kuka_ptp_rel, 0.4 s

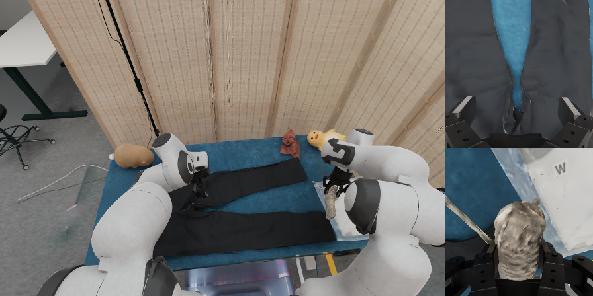R joints -16 15 -6 -122 3 118 -48, 453 -422 141, -30 14 -94, -36 -93 -3, 38. L joints -6 -16 2 -144 -25 128 53, 437 160 260, 2 -34 -94, -100 -7 0, 85. Camera -40 70 1098, 63 1 -78, -1 -100 -3

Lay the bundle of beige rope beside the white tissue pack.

R: PTP_REL {A1 -2.03, A2 4.13, A3 -0.71, A4 2.98, A5 -2.41, A6 1.61, A7 -6.84}
R: GRIP(0.0)
L: GRIP(85.0)
